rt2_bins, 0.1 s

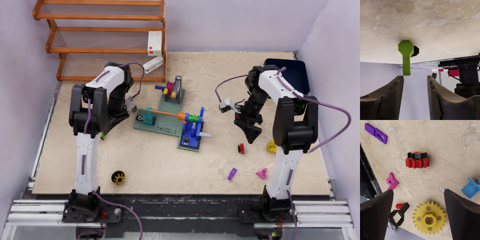R 272 -258 80, -43 29 -86, 86 -15 -48, 69. L 305 302 53, -48 31 -82, -60 -80 5, 34. Camera -154 12 966, 48 -1 -88, 0 -100 1

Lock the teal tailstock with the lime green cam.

0 128 128 128 128 128 128 56 126 128 127 128 129 128 162
